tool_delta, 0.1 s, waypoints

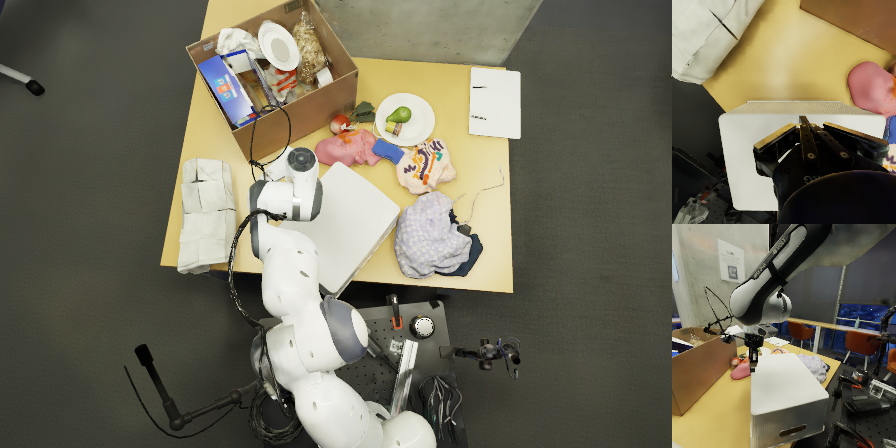R -109 1229 411, -8 99 6, 61 0 79, 0. Camera 1428, 0 97 25, 100 0 0

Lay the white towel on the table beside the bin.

R496497501500500500500
